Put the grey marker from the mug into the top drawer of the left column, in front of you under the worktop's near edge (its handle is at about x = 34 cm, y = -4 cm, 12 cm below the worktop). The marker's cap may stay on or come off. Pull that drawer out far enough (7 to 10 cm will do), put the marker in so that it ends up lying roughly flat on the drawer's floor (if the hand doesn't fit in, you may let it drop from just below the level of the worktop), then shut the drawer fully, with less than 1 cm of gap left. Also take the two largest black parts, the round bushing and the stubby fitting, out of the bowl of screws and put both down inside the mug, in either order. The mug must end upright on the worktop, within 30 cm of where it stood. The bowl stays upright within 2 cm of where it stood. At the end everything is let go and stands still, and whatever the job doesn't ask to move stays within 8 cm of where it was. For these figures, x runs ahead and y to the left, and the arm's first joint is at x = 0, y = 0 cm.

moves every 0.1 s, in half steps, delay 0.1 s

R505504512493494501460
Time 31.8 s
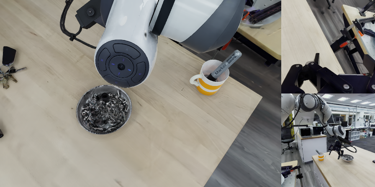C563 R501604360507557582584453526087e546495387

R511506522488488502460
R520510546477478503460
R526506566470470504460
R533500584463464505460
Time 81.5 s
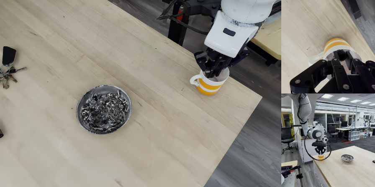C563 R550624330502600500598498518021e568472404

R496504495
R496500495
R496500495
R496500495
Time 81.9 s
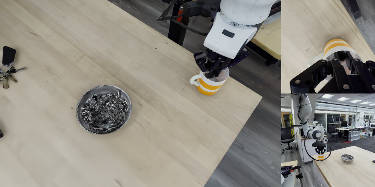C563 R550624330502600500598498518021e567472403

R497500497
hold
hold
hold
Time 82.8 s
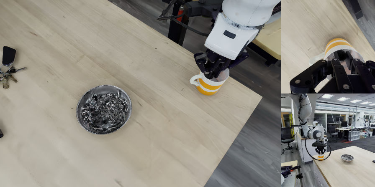C563 R550624329500600500599500516021e568473403

R500500500500500500509
R500500500500500500509
hold
hold
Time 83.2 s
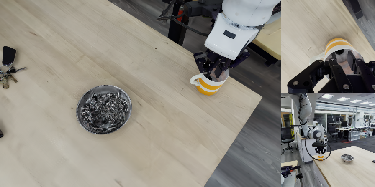C563 R549624329500600500599500516030e568472403

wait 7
R498484501
R498468501
R498426501
R501386504
R482382500
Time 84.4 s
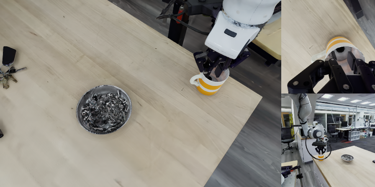C563 R549621328500600500599500516030e569471405

R461394496
R438428491502494499500
R427460487502494496500
R422486481502494493494
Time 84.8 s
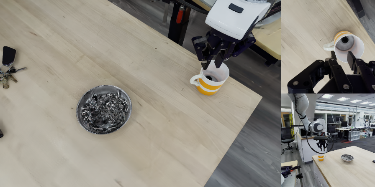C563 R542607326498600500599502515030e572468412

R418500476502494493494
R416510471502494493495
R418516466502494493500
R417518465502492496500
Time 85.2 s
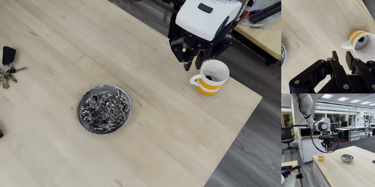C563 R530606323498600500599502516024e568469410

R415518463502492496500
R414516465502492496500
R414516465502492496500
R411514464502492496500
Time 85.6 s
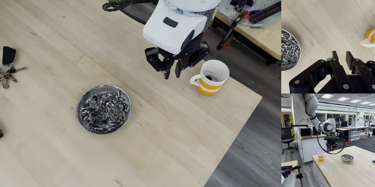C563 R518608318499600500599501517024e561474405

R411514464502492496500
R413514463502492496500
R413516463502492496500
R413516463502492496500
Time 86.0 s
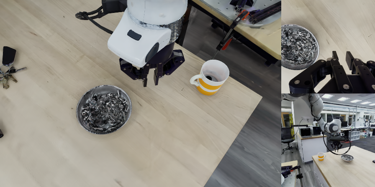C563 R506609314499600500598501517024e555478401

R413516463502492496500
R411516462502492496500
R411516462501492494500
R413516460499492496500
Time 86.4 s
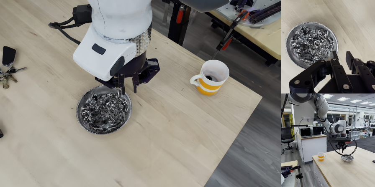C563 R493611310498600501598501518024e549485397

R416516461499492496500
R438512468499492496500
R446510472499492496500
R454508476501492494500
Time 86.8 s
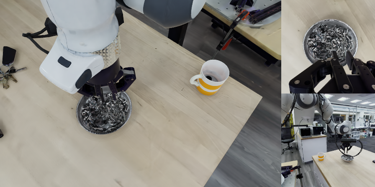C563 R480613305499600500598501519024e542493393

R458506477502494496500
R462506479500494497500
R470504483499494496500
R476504486499492496500
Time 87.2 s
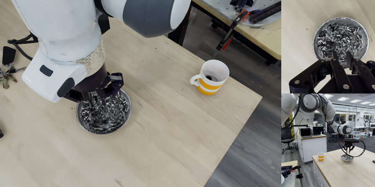C563 R474614303498600501598501519024e539498390

R478502489499492496500
R478502489499494496500
R480502491499494496500
R481502490499494496500
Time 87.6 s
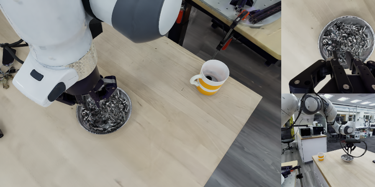C563 R471615302499600501598501520024e537501389

R485502491499492496500
R491500495499492496500
R495500497499494496500
R499498498499494496500
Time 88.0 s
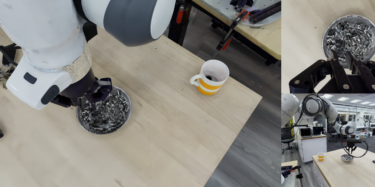C563 R469615301499600501598501520024e536503389

R502498499499494496500
R502498499499494496500
R502498499499496496500
hold
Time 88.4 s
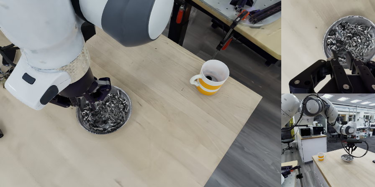C563 R468615301499600501598501521024e536503389

R505500496
R506500495
R506500495
R505500496
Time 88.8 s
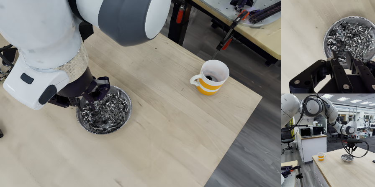C563 R468615301500600501597500522024e536504389

R503500497
hold
hold
hold
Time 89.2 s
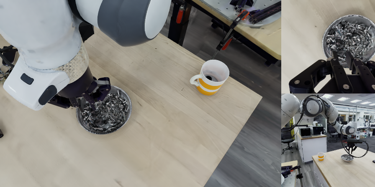C563 R469615300500600500598499522024e536504389

hold
R499512506500494500500
R499524511500490500500
R499542514500488500500
R497550513500490500500
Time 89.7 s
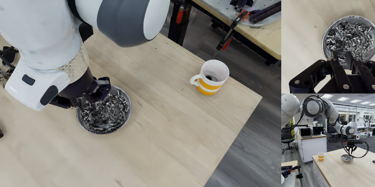C563 R469617301501600501597499525024e535505389

R498552510498492501500
R495540504498494504500
R496532501497496505500
R496526498497496505500
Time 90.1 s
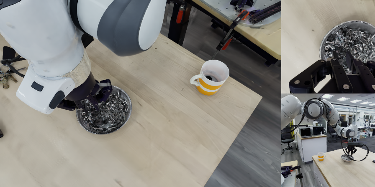C563 R469624303503600502596496528024e533507388

R496522498498498507500
R496522498498498507500
R494520499498498507500
R494520499499498506500
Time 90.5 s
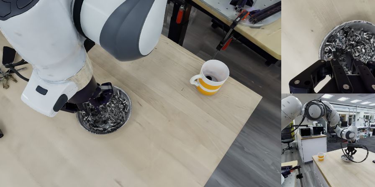C563 R469626303503600501596497528024e533509388

R494520499499498506500
R493516498498498507500
R490510498498498507500
R490506498498498507500
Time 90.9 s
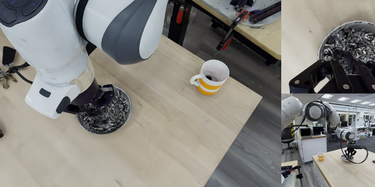C563 R470629303504600501596496528024e533510388

R490502498498498507500
R490502498498498507500
R492502499498498507500
R493502501499498506500
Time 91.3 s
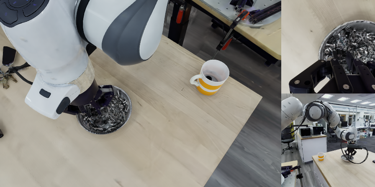C563 R469629303503600500596497529024e532510387

R498504504
R501502504
R503502503
R503500503
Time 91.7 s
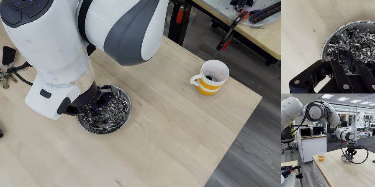C563 R468630302501600500595499530024e532510387

R504500505
R504500505
R504500505
R504500505
R504500505
R504500505
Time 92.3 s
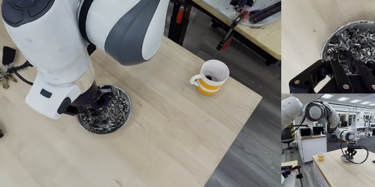C563 R468630302500600500595500530024e532510388

R504500505
R503500503
hold
hold
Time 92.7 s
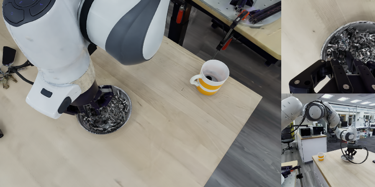C563 R468630303500600500596500529024e533510388

hold
R501502502502500499493
R501506502502500499493
R501508502502500499494
R498512501
R498510501
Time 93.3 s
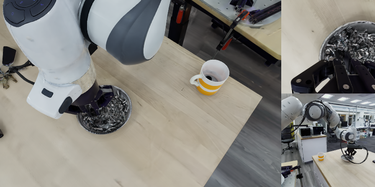C563 R469630303501600500596499529016e533510388

R498510501
R498510501500500500483
R498510501500500500483
R496510501500500500486
R496510501500500500489
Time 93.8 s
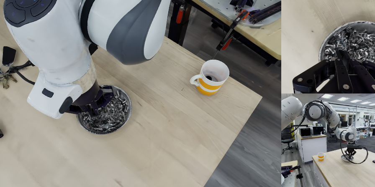C563 R469630303501600500596499529010e533510388

R496510501500500500489
R496510501500500500490
R496510501
R496510501
R496510501
R497510500
R497510500
R497510500
R497494500
R497478500
R512446505
R528416508
R550402513
R566396518
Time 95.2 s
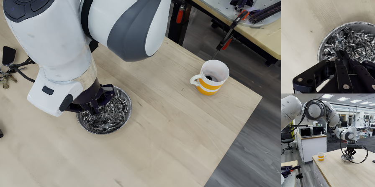C563 R470627303501600500596499529010e534507389

R580402525
R585412528
R584418529
R583420528
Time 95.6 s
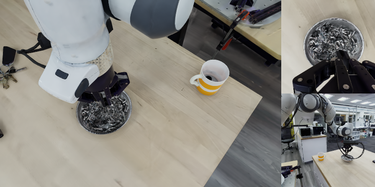C563 R479618305502600501595498530010e538497392

R581424526
R582426524
R583432522
R585438521
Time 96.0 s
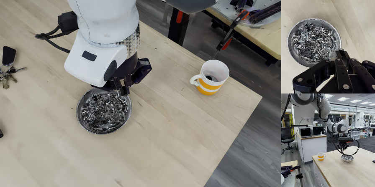C563 R492610310502600502595497530010e545487397

R587446521495502504490
R591454519494502502490
R591462519494502502490
R592468517494504502490
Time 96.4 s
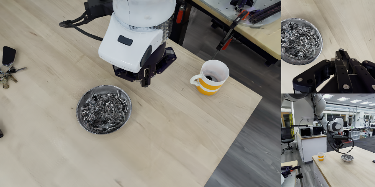C563 R503607313501600503595498531010e551480401

R589470517494504502490
R589472517493504501490
R588472516493504501490
R587472514493504501490
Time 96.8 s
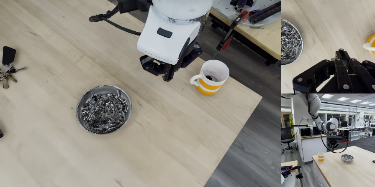C563 R518607318501600504595498531010e558475405

R587472514493504501490
R587472511491502502490
R587472511491502502490
R581472511491504502490
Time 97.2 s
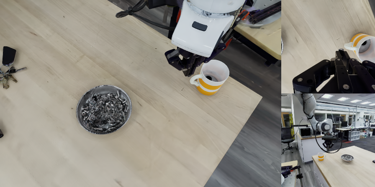C563 R529608321501600504595497531010e563472407

R561470504493504501490
R550470501493504501490
R542470497493504501490
R539472494491504502490
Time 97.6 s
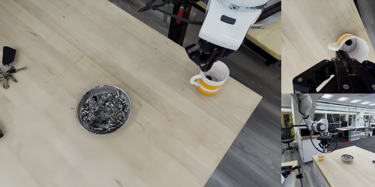C563 R541608325501600504595498531010e569469410

R536472491491504502490
R531472487491504502490
R524470485493504501490
R521470485492502499490
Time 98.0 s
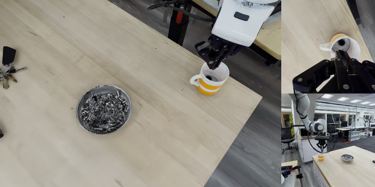C563 R546609327500600504595498530010e571468412

R520472483492502499490
R522472482492502499490
R523472484493502501490
R518472480493502501490
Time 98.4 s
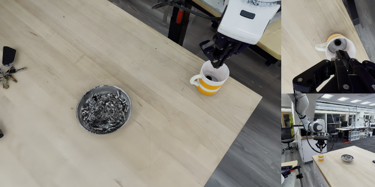C563 R549609328501600504595498531010e572467412

R512470480493504501490
R505470478493504501490
R504470476492504499490
R504472476492502499490
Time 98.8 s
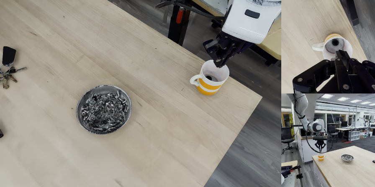C563 R550609329501600504595498530010e573467413

R502472477492502499490
R502474480493500501490
R501480486
R501490492
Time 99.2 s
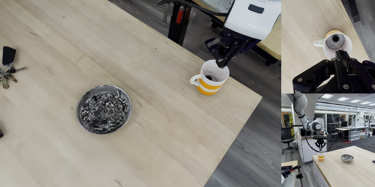C563 R550606327501600502596499529010e574467414

hold
R497504500
R497506503
R497506503
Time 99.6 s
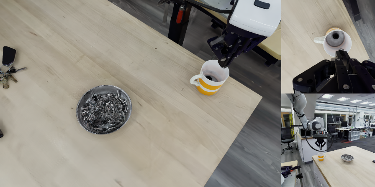C563 R551604325500600500596500529010e575466415

R497506503
R498506501
R500506500
R502504499
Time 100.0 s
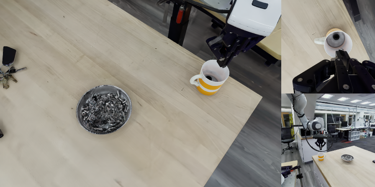C563 R550605326500600500595500530010e575466415

R502504499
hold
hold
hold
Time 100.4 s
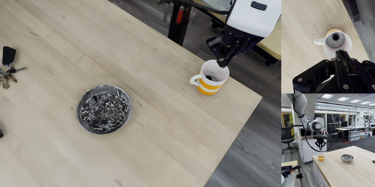C563 R551605326501600500595499530010e575466414

R499498496
R499498496
R498514494
R498528491
R496552493
R495566494
R496560495
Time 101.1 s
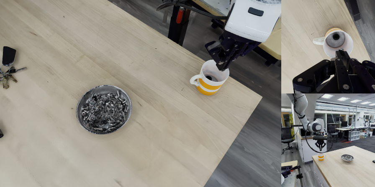C563 R551609325501600500595499530010e573467412

R496556495
R496546495
R496538493
R496532493
